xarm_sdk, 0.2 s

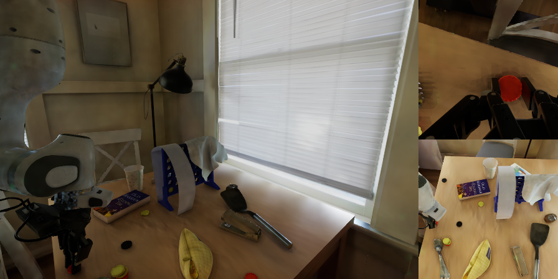R 254 68 14, -17 -4 -99, -20 98 0, 31. Camera 181 -517 461, 69 69 -23, 70 -71 -1
arm.set_servo_cartesian([254.2, 68.3, 14.0, -179.8, -9.9, -168.2])
arm.set_gripper_position(297)

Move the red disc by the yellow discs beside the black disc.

arm.set_servo_cartesian([253.8, 67.4, 25.6, -179.8, -9.9, -168.3])
arm.set_gripper_position(3)
